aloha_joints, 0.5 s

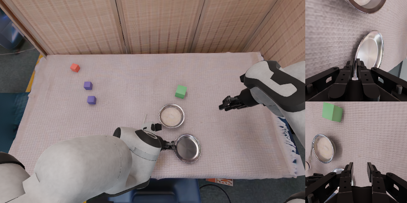R joints -35 17 12 -118 23 122 -84, 526 -391 152, -1 42 -91, 2 -91 -42, 28. L joints -29 26 -14 -132 -107 153 14, 360 -162 30, 0 -69 -73, 4 -73 69, 5. Camera 245 -70 858, 39 1 -92, 3 -100 0
[-0.499, 0.447, -0.251, -2.312, -1.862, 2.677, 0.240, 0.06, -0.608, 0.298, 0.212, -2.061, 0.398, 2.128, -1.461, 0.33]

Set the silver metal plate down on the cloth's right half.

[-0.499, 0.483, -0.250, -2.267, -1.878, 2.673, 0.279, 0.00, -0.608, 0.297, 0.212, -2.062, 0.398, 2.128, -1.458, 0.33]
